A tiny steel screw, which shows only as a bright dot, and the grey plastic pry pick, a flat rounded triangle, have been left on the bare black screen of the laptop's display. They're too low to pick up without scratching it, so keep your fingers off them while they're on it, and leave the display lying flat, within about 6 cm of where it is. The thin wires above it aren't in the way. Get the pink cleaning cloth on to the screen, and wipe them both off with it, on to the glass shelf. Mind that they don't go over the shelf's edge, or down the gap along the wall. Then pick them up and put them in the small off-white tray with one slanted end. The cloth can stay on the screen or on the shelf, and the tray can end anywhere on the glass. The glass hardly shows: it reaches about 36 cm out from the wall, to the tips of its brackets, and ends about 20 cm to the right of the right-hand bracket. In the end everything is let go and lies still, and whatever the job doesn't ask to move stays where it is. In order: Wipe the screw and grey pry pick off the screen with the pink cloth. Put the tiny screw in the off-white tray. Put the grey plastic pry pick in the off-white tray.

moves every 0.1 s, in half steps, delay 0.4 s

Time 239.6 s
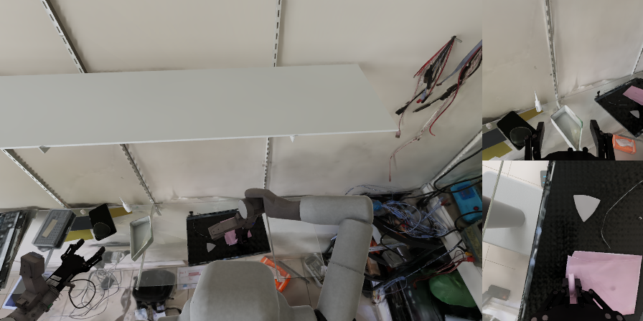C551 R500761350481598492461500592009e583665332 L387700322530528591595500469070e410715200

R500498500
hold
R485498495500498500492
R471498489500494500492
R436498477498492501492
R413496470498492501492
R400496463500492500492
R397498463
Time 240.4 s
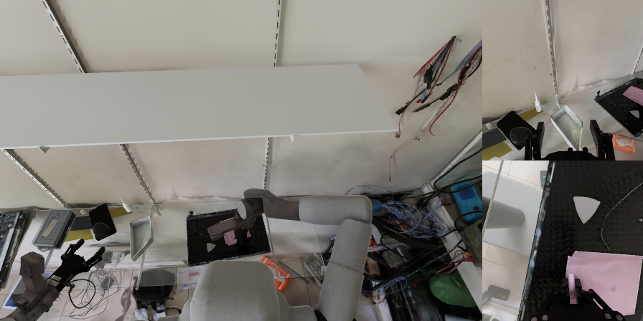C551 R498761349481598492460500592009e581666333 L387700322530528591595500469070e410715200

R394500462e420538517
R394500462e418544511
R396500457
R400498459
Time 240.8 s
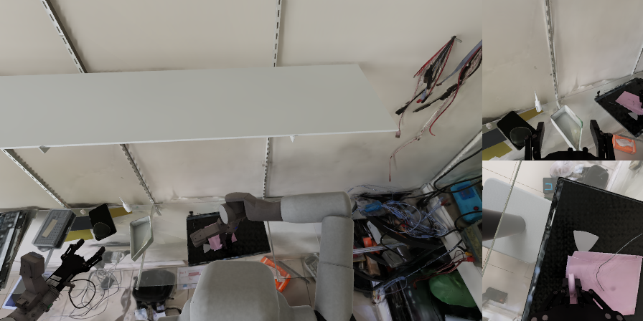C551 R484761345482598491457500590009e570667336 L387700322530528591595500469070e410715200

R425498470
R448498479
R491498496
R521498508
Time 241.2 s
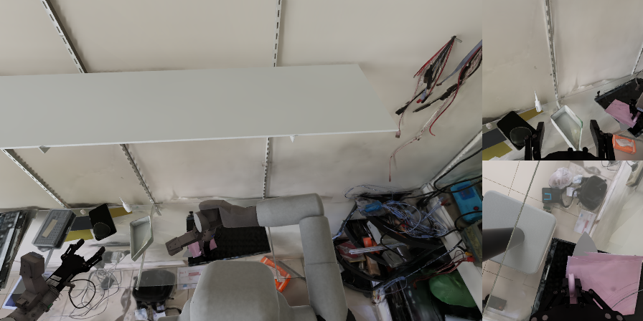C551 R462761337482598491456500590009e552674338 L387700322530528591595500469070e410715200

R562498524
R590498535
R578498531e579500505
R553498520e555504503
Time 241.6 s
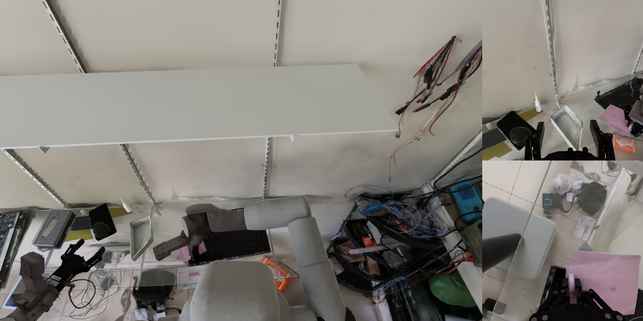C551 R455761334482598491456500590009e545675337 L387700322530528591595500469070e410715200

R523500503
R507498500
hold
hold
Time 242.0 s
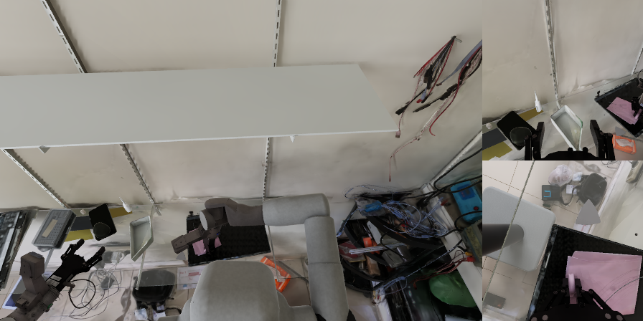C551 R469761340482598491456500590009e558674338 L387700322530528591595500469070e410715200

hold
R499496498500500500518
R499494498500500500518
R500478500498500501514
R503464501
R521436508
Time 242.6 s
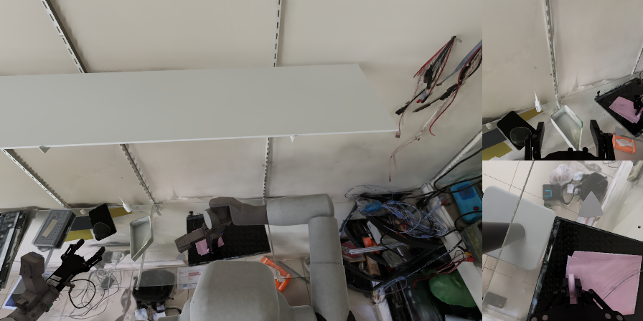C551 R471761340482598491456500590010e561674338 L387700322530528591595500469070e410715200

R539416512
R568418525
R590432531
R610446533
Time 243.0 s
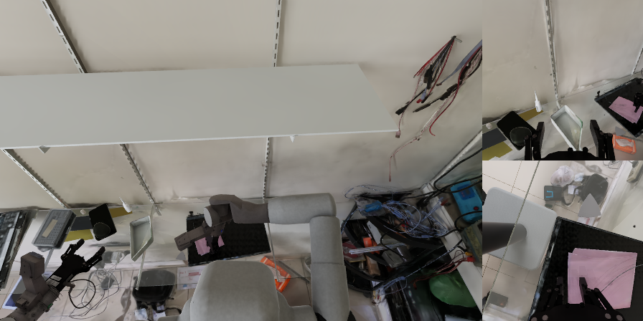C551 R473755340482598490456501590025e563671337 L387700322530528591595500469070e410715200

R613454531
R617466527501518509500
R618474524498534517500
R624482518495538519500
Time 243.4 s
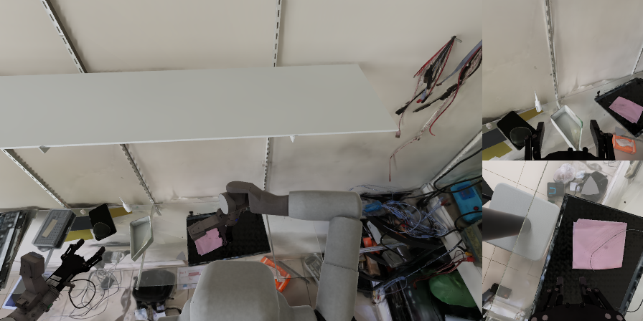C551 R488741343482598489455501589025e577662332 L387700322530528591595500469070e410715200

R623486516496538521500
R616488513495536519500
R611490512495534519500
R580492511498524513500
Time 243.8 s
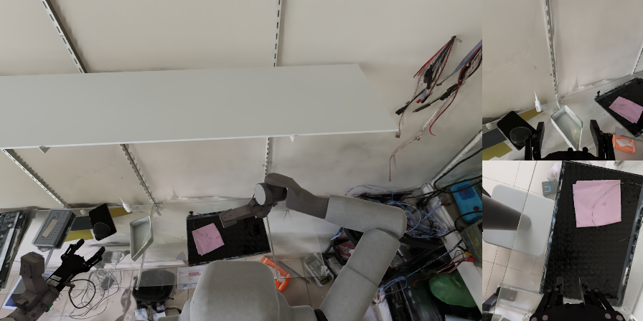C551 R511734348473596492469499595025e601662320 L387700322530528591595500469070e410715200

R551494507498516508500
R523496503500506504500
R508500502
hold
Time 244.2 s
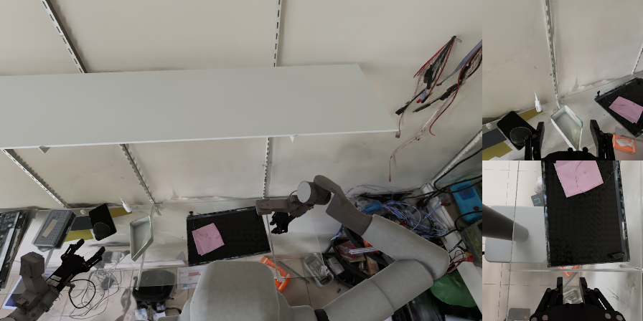C551 R532732351461592496490500599025e620671302 L387700322530528591595500469070e410715200

hold
hold
hold
L501504502e498502501
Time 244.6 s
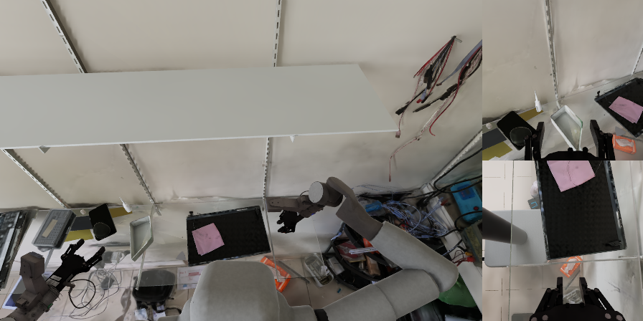C551 R539732352457590499497500600025e624674296 L387700322530528591595500469070e410715200

L507512508499502498500e495508507
L516524516496506498500e490518515
L528536525495510496500e484526523
L542544533494514494500e481534532
L554550540493518495500e478540541
L564552546491522496500e473542548
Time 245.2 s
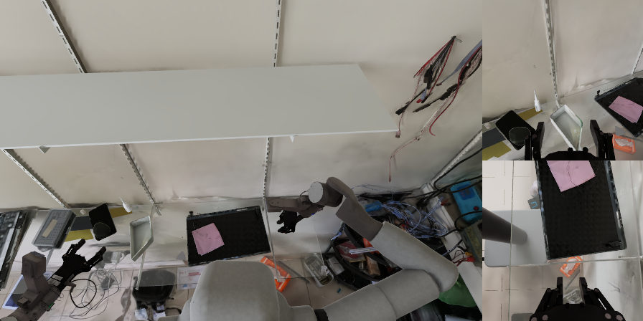C551 R538732352457590499497500600025e624674296 L388702323531529591595499468070e410716202

L574554552492524498500e470544557
L584552553491526501500e470544564
L593550552490528503500e469540569
L597546552491530508500e467534575
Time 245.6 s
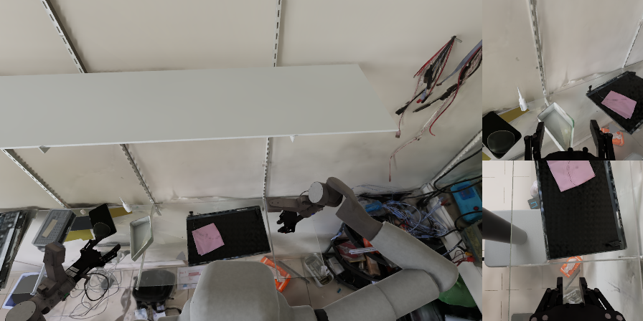C551 R538732352457590499497500600025e624674296 L394710329539532586592495461070e407722207

L600544548489530513500e467530582
L599540542489528518500e468522584
L594534538492528521500e468514584
L585532531494526525500e468506584
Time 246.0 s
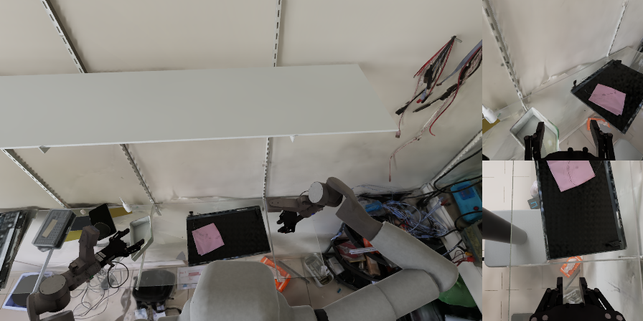C551 R538732352457590499497500600025e624674296 L412724341553541574583492445070e400731221

L574530528493524527500e469498583
L564528523494522529500e470492580
L550524522496518533500e472486574
L538522517499514533500e474480566
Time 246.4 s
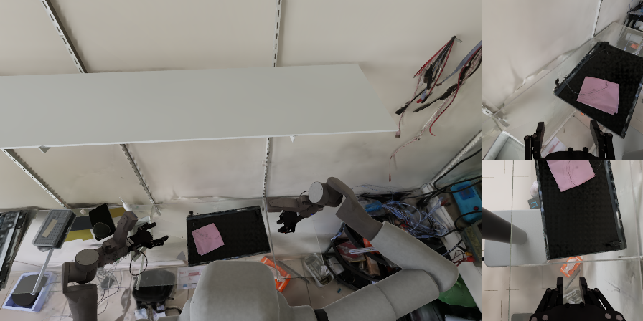C551 R538732352457590499497500600025e624674296 L430734349559554560572498431070e393735237

L528518516500512532500e476476558
L517518513499510531500e480474553
L508514514501506530500e482474545
L503510512502504527500e484476537
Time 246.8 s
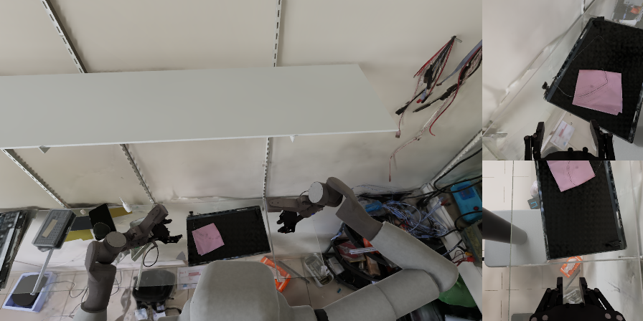C551 R538732352457590499497500600025e624674296 L440740354552570550562510422070e388733252

L501506509501504522500e488478530
L498504508503502517500e490482522
L497502506503502512500e492486514
L497500502501502506500e495490507
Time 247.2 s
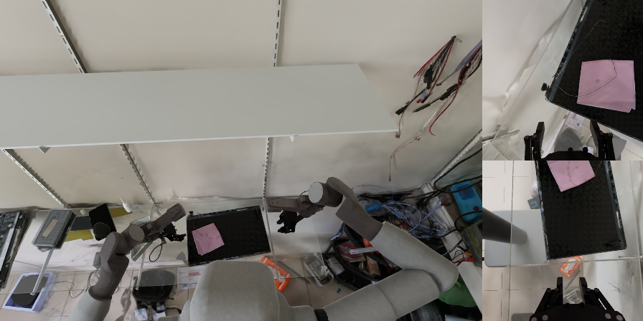C551 R538732352457590499497500600025e624674296 L442744357538580548555523419070e384728262

Le498496504
hold
hold
hold
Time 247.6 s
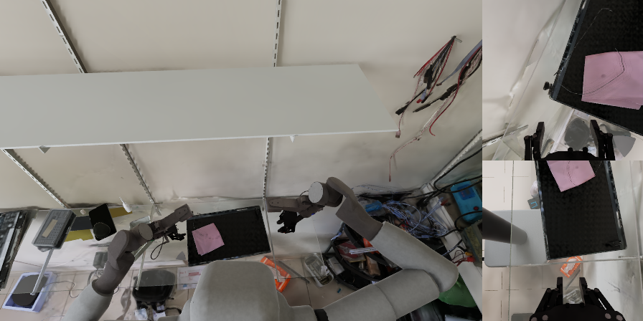C551 R538732352457590499497500600025e624674296 L442745358529583548551529419070e382725266

hold
L500504500496504505460
L499506498492508509460
L496510498487516517460
L496512498482522520478e470412552
L495510499482520520489e473406553
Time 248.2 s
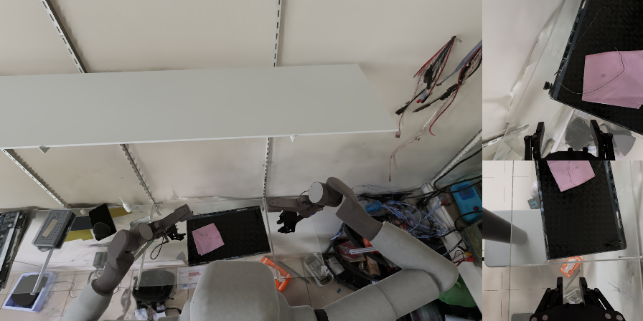C551 R538732352457590499497500600025e624674296 L442745358529583547550529418064e381724267

L488506503485518522500
L494506501486518520500
L495504503485516518500
L492504502485516518500
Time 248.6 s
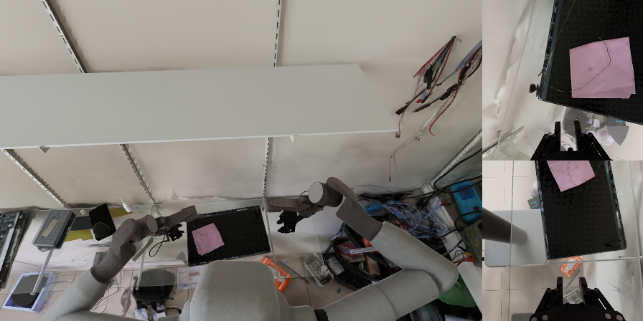C551 R538732352457590499497500600025e624674296 L442748356525591534536523410018e377713274

L493504504485518518500
L495506503484520521500
L492508502481522523500
L494516501483514519500
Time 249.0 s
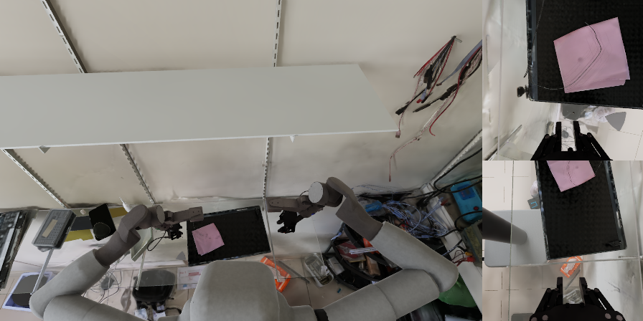C551 R538732352457590499497500600025e624674296 L442751355517597519521516403017e376697284

L490522503488502519500
L496530498492488509500
L497532499498478504500
L497522499500484500500e505494504
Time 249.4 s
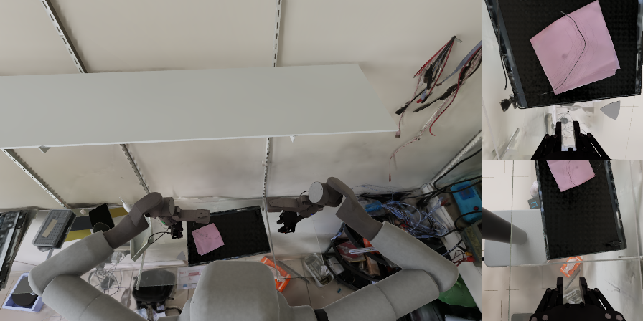C551 R538732352457590499497500600025e624674296 L442753354507600505506505400017e379683293

L502508499e504488502
L498498504
hold
hold
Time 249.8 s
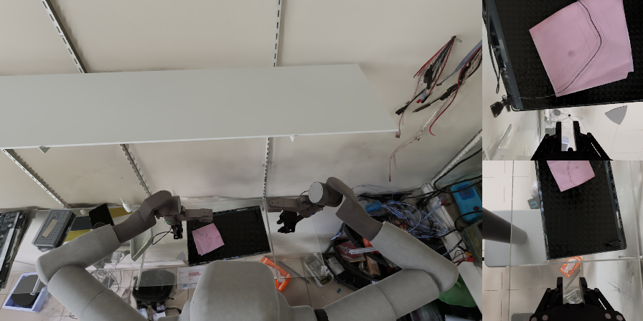C551 R538732352457590499497500600025e624674296 L441759354500600500513500401017e383680299

hold
L500502500
L499506498
L501508497
L501510495e505480501
L502506496e506472503
L497502499
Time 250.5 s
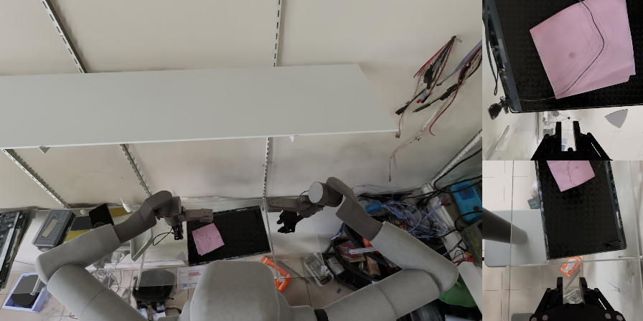C551 R538732352457590499497500600025e624674296 L441760354500600500514501401017e383678299

L500506500
L502508499
L502508496e506482503
L502510496e506478503
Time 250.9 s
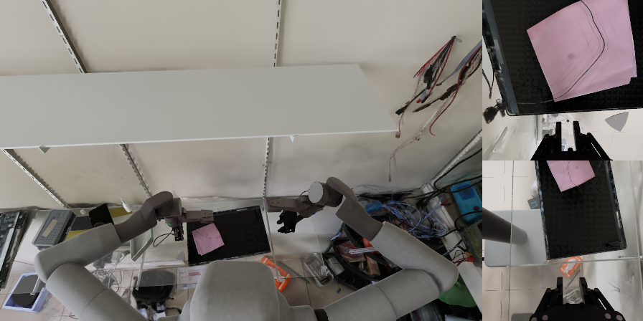C551 R538732352457590499497500600025e624674296 L441761354500600500515500401017e384676300

L497506502
L500508500
L500500500
L500500500
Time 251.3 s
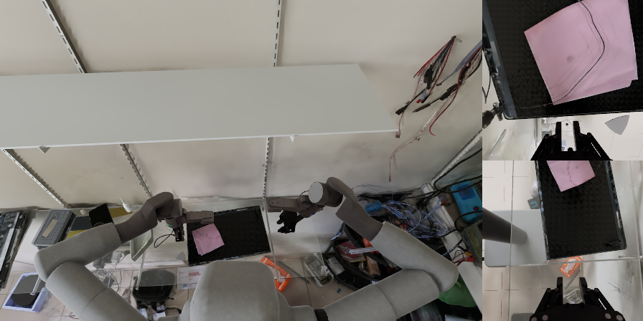C551 R538732352457590499497500600025e624674296 L441762354500600500514500401017e385674300

hold
hold
hold
L502504499500500500495
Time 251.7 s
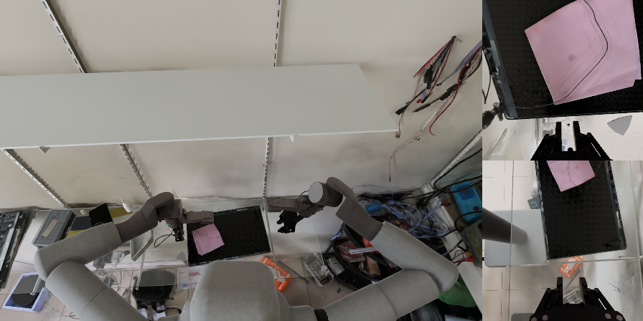C551 R538732352457590499497500600025e624674296 L441763354500600501514501401017e385673300

L503508498499502498495
L503508498499500498493
L501508497499500498495
L499508498500500500489e504488502
L499506498500500500492e506484503
L497504499
L496504498
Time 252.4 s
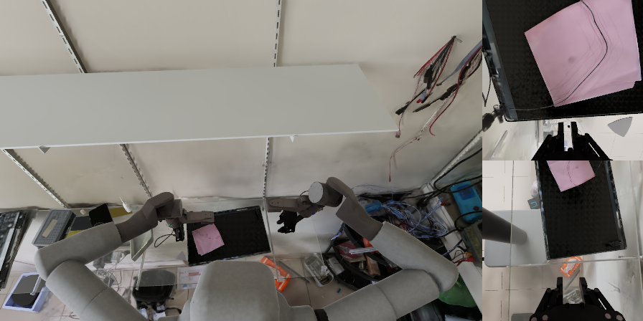C551 R539732352457590499497500600025e624674296 L442763354500600501514501401009e385673300

L495488499
L494472497
L486440499
L476418498
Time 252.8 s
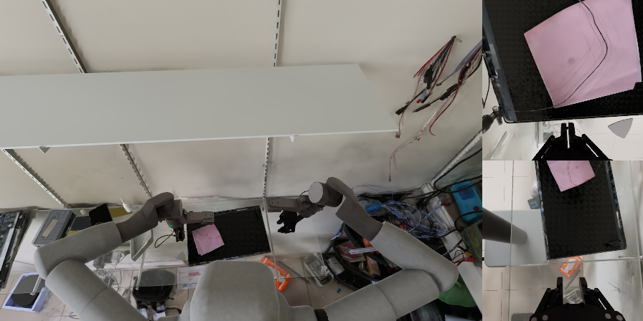C551 R539732352457590499497500600025e624674296 L442764354501600501514501401002e386671300

L450432497503490501498
L428456491503480501498e476472440
L401484481500472500498e467492427
L382494481503470501498
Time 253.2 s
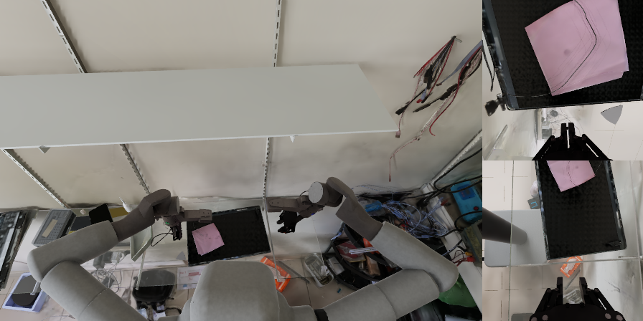C551 R539732352457590499497500600025e624674296 L440756353500600499513499401002e384668297

L380502477502468499498
L390502478499470498498
L420502486499478498498
L447500492502484499498
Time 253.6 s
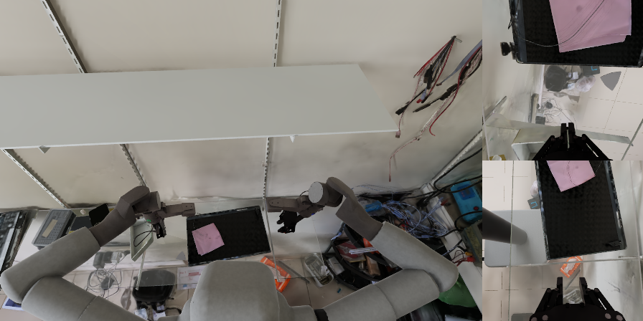C551 R539732352457590499497500600025e624674296 L426748351500600500525500403002e380664287

L476500495502492499498
L493500500
hold
hold
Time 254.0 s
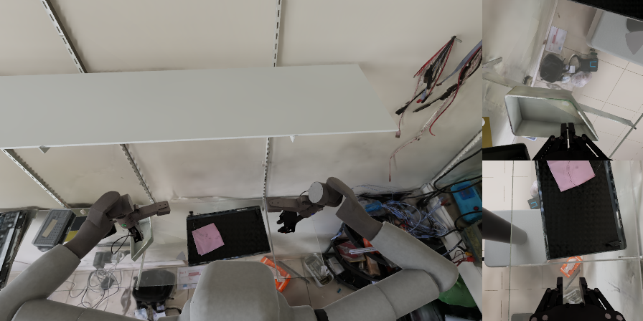C551 R539732352457590499497500600025e624674296 L404749347500600500544500410002e374669273

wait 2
L500512500
L503524501
L503544498
L503556498
L504550495
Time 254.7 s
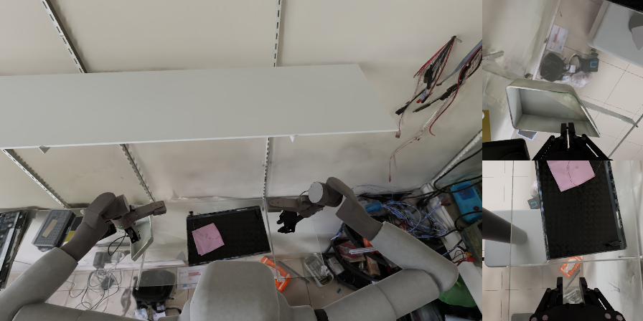C551 R539732352457590499497500600025e624674296 L401749347500600501546501411002e373671271

L505538497e498524508
L503518498497500499514e499520505
L502508496497498499511
L500502500500500500508
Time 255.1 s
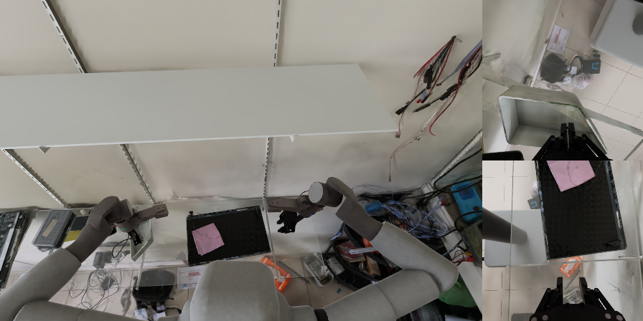C551 R539732352457590499497500600025e624674296 L402758347500600501547501412002e373673272

hold
hold
hold
hold
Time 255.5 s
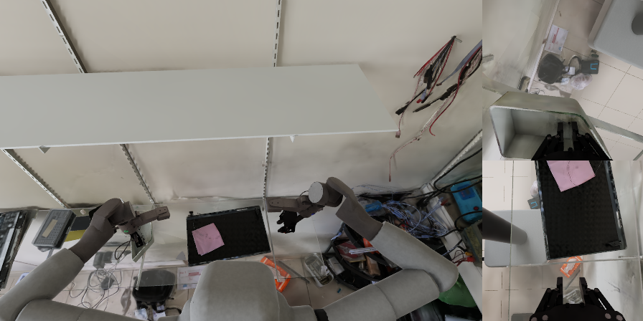C551 R539732352457590499497500600025e624674296 L402761347500600500547500412012e373675273

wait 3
L502484499
L502470499
L507444500
L511426498
L530440496503508501539
L547464493503518501539
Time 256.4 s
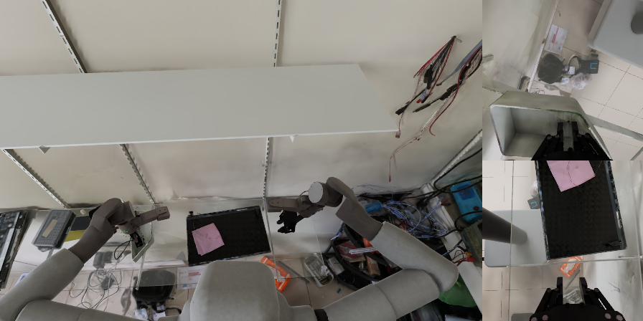C551 R539732352457590499497500600025e624674296 L402759347500600500546499411012e373675273

L579486477500532500527
L603496470500540500508
L616502465500546500500
L616504465498546501500
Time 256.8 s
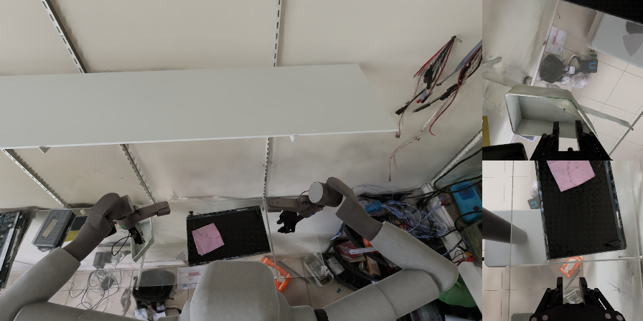C551 R539732352457590499497500600025e624674296 L407748346500600500543500410034e373672272

L596512470498540501500
L574520476499534503500
L550540482498518501500e520484539
L538554485498506501500e518496538
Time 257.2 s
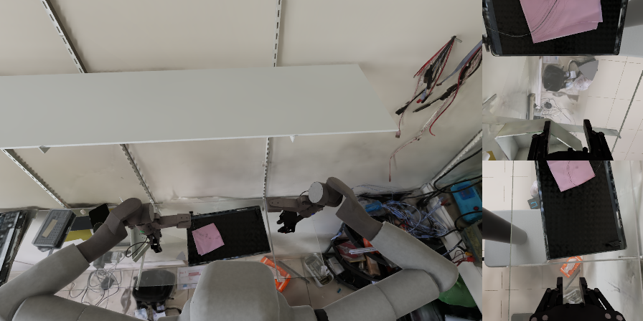C551 R539732352457590499497500600025e624674296 L424747341501600501520501402050e375668276

L518552487
L512544488
L506524494
L501508495
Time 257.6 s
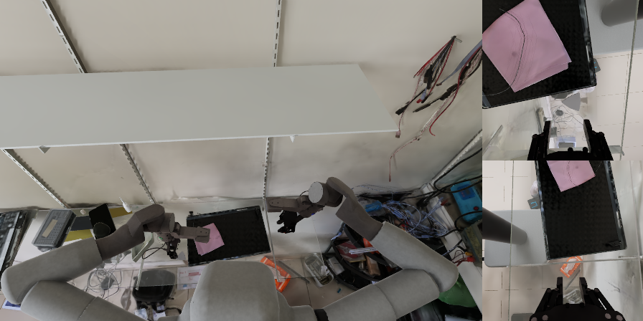C551 R539732352457590499497500600025e624674296 L441753337500600501498501400050e380665286

hold
hold
L501502497500498500500
L502504496499496498500
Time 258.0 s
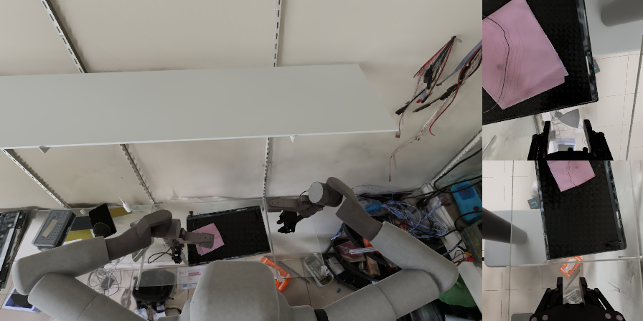C551 R539732352457590499497500600025e624674296 L443760335500600500498500400050e381666291

L503506494499494498500
L502508496500492500500
L502506496
L501506497
L502508499
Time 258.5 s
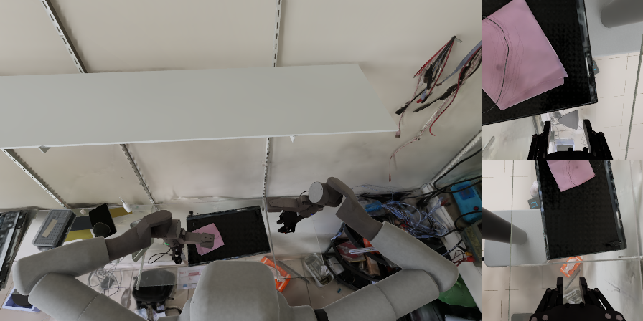C551 R539732352457590499497500600025e624674296 L444760335500600500498500400050e381667291

L502510499
L501508497
L499508498
L500500500
